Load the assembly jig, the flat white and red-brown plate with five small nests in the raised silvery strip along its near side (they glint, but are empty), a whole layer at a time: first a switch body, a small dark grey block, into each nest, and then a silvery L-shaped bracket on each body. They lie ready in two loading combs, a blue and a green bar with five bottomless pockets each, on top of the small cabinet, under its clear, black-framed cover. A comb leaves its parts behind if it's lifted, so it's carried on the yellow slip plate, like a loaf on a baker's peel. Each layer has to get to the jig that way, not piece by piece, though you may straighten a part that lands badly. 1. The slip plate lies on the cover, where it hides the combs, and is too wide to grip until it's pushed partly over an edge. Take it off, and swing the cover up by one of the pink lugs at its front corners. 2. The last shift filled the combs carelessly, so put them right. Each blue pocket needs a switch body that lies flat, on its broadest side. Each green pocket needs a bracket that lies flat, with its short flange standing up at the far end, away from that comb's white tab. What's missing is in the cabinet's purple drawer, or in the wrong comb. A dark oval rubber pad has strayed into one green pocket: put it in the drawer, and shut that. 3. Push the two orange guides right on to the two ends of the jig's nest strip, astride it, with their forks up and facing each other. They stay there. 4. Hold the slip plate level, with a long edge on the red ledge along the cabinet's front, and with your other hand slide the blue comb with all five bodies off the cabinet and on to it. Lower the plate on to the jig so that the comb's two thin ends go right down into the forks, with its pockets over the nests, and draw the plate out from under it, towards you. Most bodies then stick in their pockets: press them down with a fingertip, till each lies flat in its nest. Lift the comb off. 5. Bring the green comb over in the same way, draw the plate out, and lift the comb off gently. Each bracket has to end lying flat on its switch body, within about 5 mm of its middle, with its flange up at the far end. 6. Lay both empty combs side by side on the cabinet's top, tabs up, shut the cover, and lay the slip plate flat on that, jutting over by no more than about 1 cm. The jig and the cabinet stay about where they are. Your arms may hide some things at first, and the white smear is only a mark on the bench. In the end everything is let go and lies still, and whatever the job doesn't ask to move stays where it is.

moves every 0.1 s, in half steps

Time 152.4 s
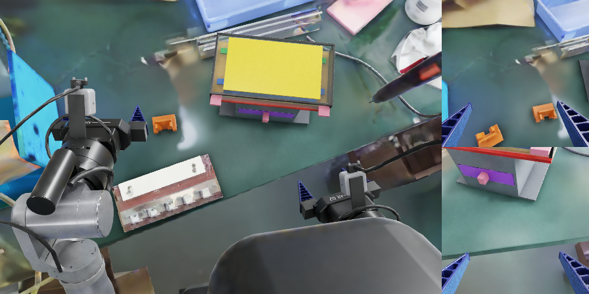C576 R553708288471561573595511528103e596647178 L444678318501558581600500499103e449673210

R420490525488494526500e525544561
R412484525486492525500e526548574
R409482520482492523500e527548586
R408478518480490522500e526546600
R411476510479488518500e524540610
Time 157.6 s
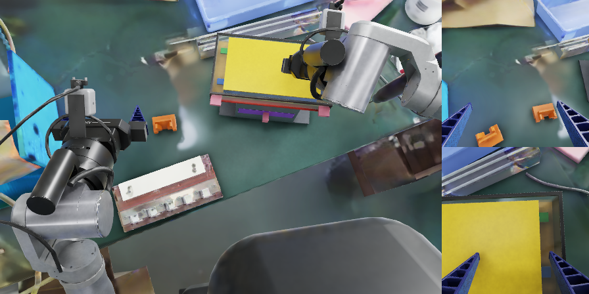C576 R547692344498588548599508489081e604620281 L444678318501558581600500499103e449673210

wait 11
R500502500
R500498500
R496498499
R494500501
R487500501
R485500503
R481502502
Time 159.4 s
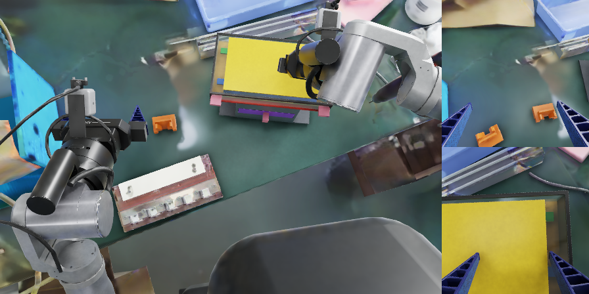C576 R546692344498588548599508489081e603620282 L444678318501558581600500499103e449673210

R479502503
R475502502
R470500503
R470500503
R469500503
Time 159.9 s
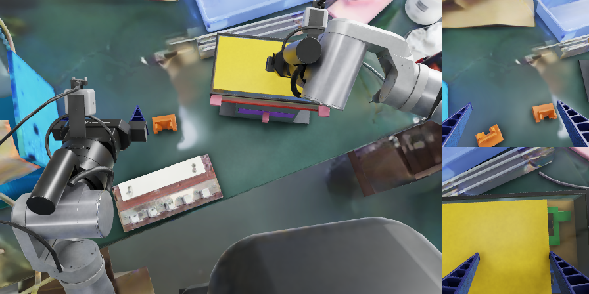C576 R539692345498588548599508489081e597622285 L444678318501558581600500499103e449673210

R470500503
R470500503
R470502503
R469502503
R470500503
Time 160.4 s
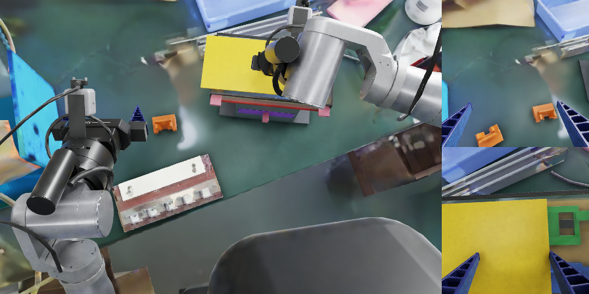C576 R532692345498588548599508489081e591623287 L444678318501558581600500499103e449673210

R470500503
R470500503
R470500503
R481500502
R494500501
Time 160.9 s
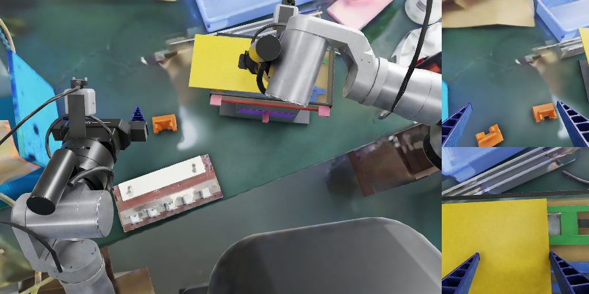C576 R526692346498588548599508489081e586623289 L444678318501558581600500499103e449673210

R504486499
R507470497
R512458482501500496500
R516458467504498491500
R518460457505498489500
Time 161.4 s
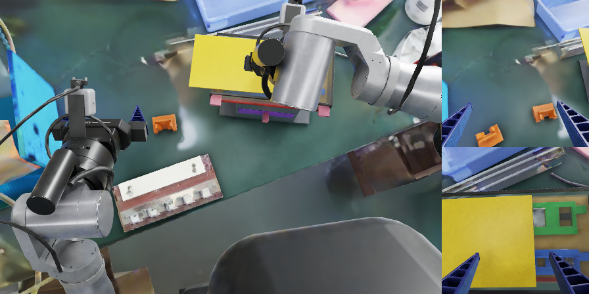C576 R529685342501588548599505489081e588620289 L444678318501558581600500499103e449673210

R519460455505498489500
R510476474501498494500
R500494492
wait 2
L500500502e500500500
L501500506503498497500e498500500
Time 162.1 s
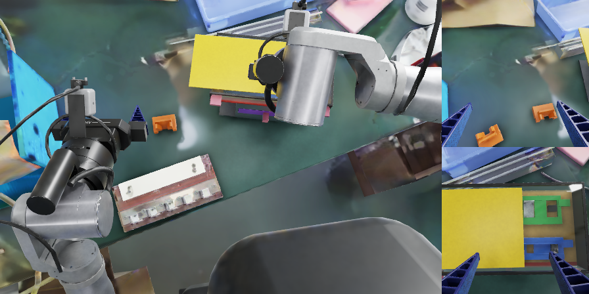C576 R531680336505587550599500490081e590618289 L444678318501558582600499500103e449673210

L503500515506494493500e496500499
L505502522507492489500e494498501
L506502526508490485500e492498500
L507502530510488484500e490498500
L510502535511488480500e488498499
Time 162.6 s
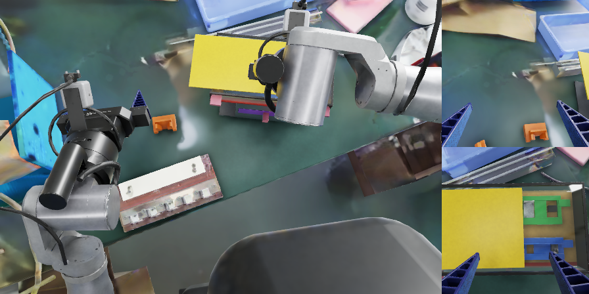C576 R531680336505587550599500490081e590618289 L445677325500551586599486508103e447673210

L514504538513488478500e486498499
L515504540514488475500e486498499
L522508540515490473500e486496499
L524510538515490471500e484496496
L529510535516492467500e482496496
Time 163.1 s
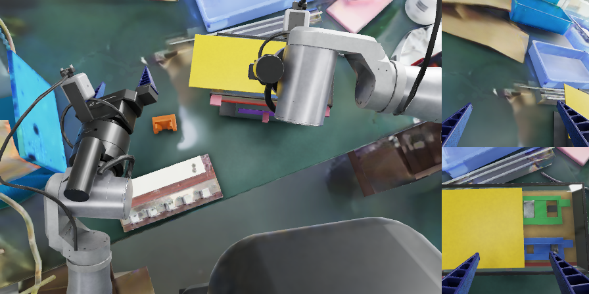C576 R531680336505587550599500490081e590618289 L449677334501539592591462515103e444672209

L532512530516494465500e482496496
L533514526514496464500e482496496
L539520519512498464500e482496496
L540520515513500462500e482494496
L545522508511504461500e481494495
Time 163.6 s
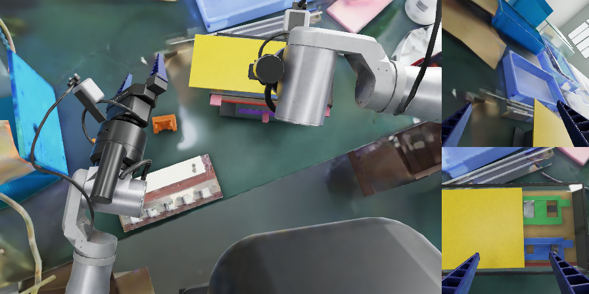C576 R531680336505587550599500490081e590618289 L460679341510521597569428509103e439671209

L545524500509506461500e481494495
L546526494509510461500e482494496
L546528486505512460500e483494494
L544532479503512462500e483494494
L543530475500514463500e485494494
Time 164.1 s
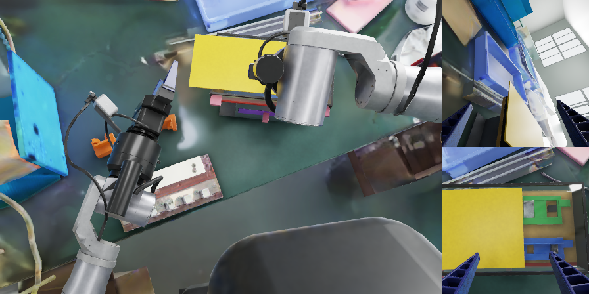C576 R531680336505587550599500490081e590618289 L472684339524508597539408498103e434669208

L542532471497516467500e484494496
L536528467497516469500e487494495
L535528465497516470500e489496495
L530528466496514474500e491496496
L526526467493514476500e493496496
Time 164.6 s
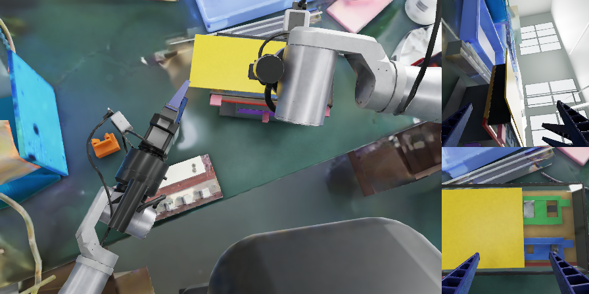C576 R531680336505587550599500490081e590618289 L481690331539501592511401497103e431668207

L521520470494512480500e493496496
L514518475495510487500e493496496
L510514482496508489500e494498499
L505510489497504493500e498498500
L503506495e499500498
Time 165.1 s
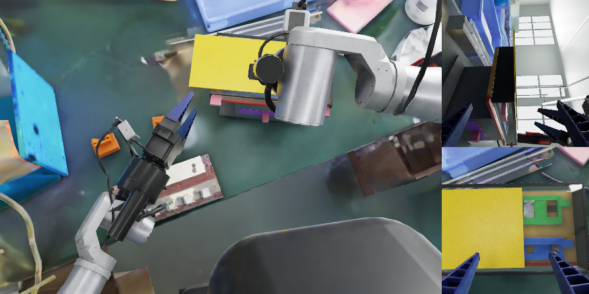C576 R531680336505587550599500490081e590618289 L484693326545500589500400500103e430667206

hold
hold
hold
hold
R523506483494500501488 L504500509500500500473
R547514464485500501488 L508500518500500500473
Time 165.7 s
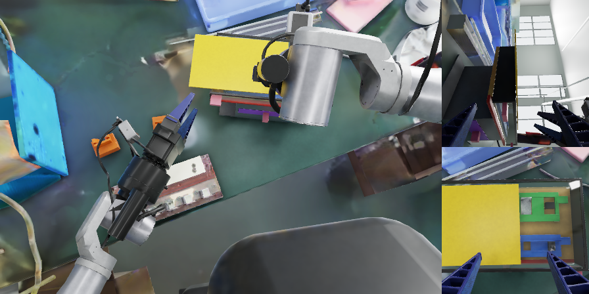C576 R534681334505588547599500490073e592617288 L484693327545500589500400500085e430667207

R553518459485502501492 L509498523500500500484
R550516460485500503487 L510498521500500500472
R553518457483500502488e552478477 L509498523500500500474
R552516461485502501493e549476476 L510498521500500500485
R546516461485500501487 L508498520500500500472
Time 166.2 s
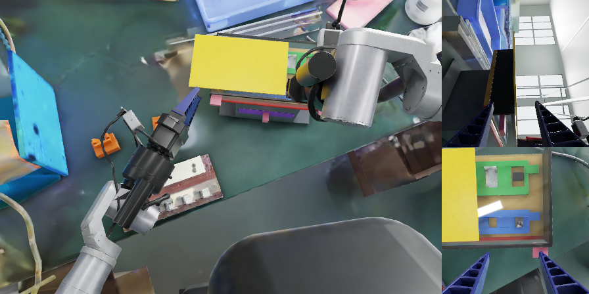C576 R548686324504594534599500489055e605614282 L486693332545500589500400500046e432668212

R541514464487500501487 L508500518500500500473
R537510474489500502492 L507500516500500500484
R528508478491500502500 L507500512
R523508483494500501500 L506498510
R511504488 L504498507
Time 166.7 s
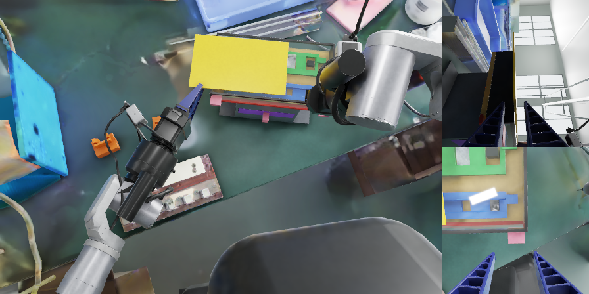C576 R555688318503596526599500489045e611613278 L488693335545500589500400499025e433668215

R503500495 L506500512498500500493
L507500514498500500493
L507498514
L504500509
L504500507500500498493
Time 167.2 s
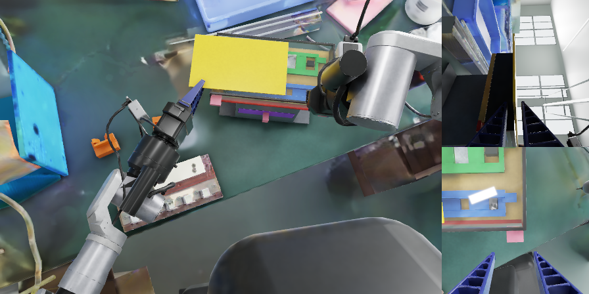C576 R555688318503597526599500489045e612613277 L489693337545500589500400500017e434668218

L506500510500500498493
L506498512
L506498512
L506498510
L503498505
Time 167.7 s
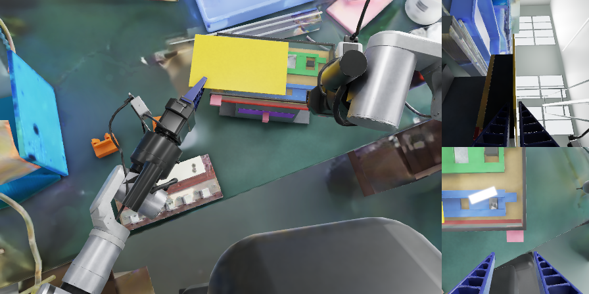C576 R555688318503597526599500489045e612613277 L490693340545500589500400500012e435668220

hold
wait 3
L502500500500500500494
L502500500500500500494
hold
hold
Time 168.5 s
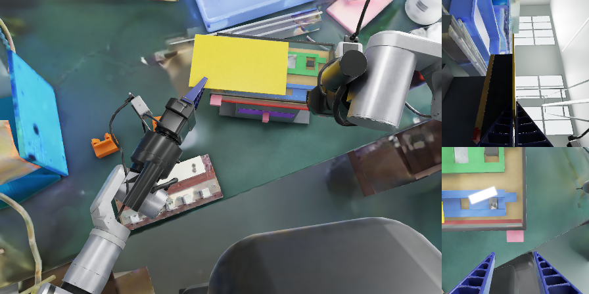C576 R555688318503597526599500489045e612613277 L490692340545500589500400500004e435668220

hold
hold
L500500500500500500495
L500500500500500500495
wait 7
L490490483
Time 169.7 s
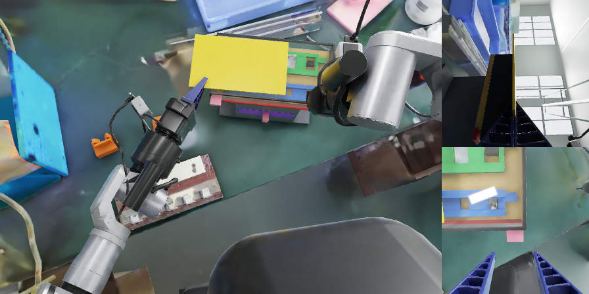C576 R555688318503597526599500489045e612613277 L490692340545500589500400500002e435668220

L477480466
L467484447500496500498
L465490440
L464496434500496500498
L476494462
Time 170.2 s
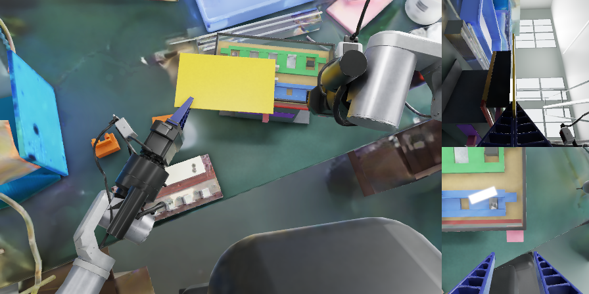C576 R555688318503597526599500489045e612613277 L483691327543501590501400501002e429667206

L476494462502498499498
L467492449502496499498
L460500435
L478494460
R501512502 L476494462502496500498
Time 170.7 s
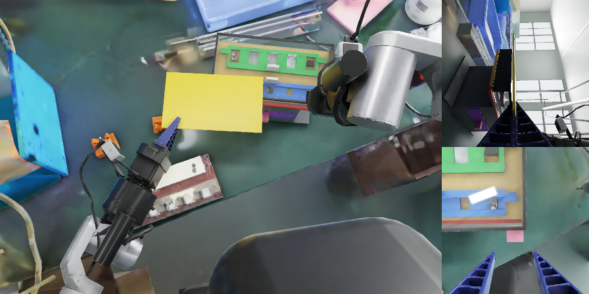C576 R555688318503596526599500489045e612613277 L476690315541500591500400500002e426664193

R501522506 L469492448
R503528507 L464498436500496500498
R503530505498500500493 L466496435500492500498
R503530505498500500493 L468496433500488500498
R501530504500500500495 L469496431500486498498
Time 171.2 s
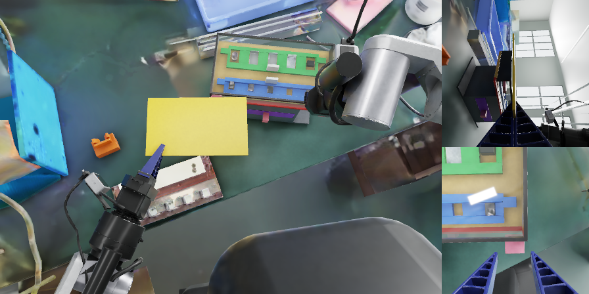C576 R556695320502596526599500489039e611615277 L468690299534501594500400500002e428659177

R501518502 L481494459500492498498
R502514500 L483500459500490500498
R501512502 L478500446502486500498
R500514502 L475508431500484500498
R500514502 L474518436500484500498
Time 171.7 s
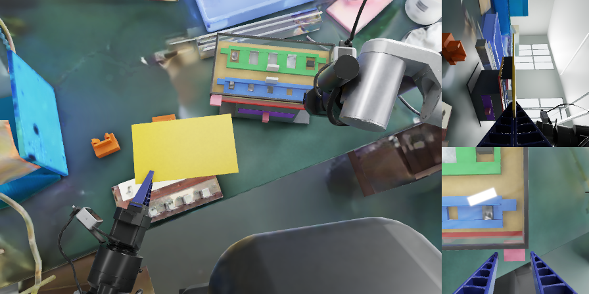C576 R556697321502596526599500489038e611617277 L463691287525500597500400500002e435654165

R500516502 L477530439500484500498
R501516502 L480534446500486500498
R502510500498500500486 L481542450500488500498
R500504498498500500486 L480550454500490500498
R499502498500500500491 L480558454498490500498
